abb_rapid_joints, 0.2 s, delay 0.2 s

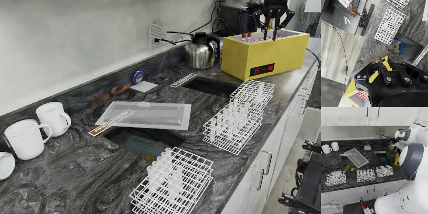R joints -3 -8 -20 -128 -2 119 35, 455 -188 213, -3 3 -100, 84 54 -1, 27. Camera 105 671 414, 66 -57 -49, -68 -73 -7
MoveAbsJ [-2.8,-8.2,-19.6,-128.5,-1.5,119.2,34.8], vmax, fine, tool0;
g_MoveTo 26.8;

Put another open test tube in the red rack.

MoveAbsJ [-2.4,-19.1,-8.2,-149.3,-3.6,131.0,71.9], vmax, fine, tool0;
g_MoveTo 26.7;
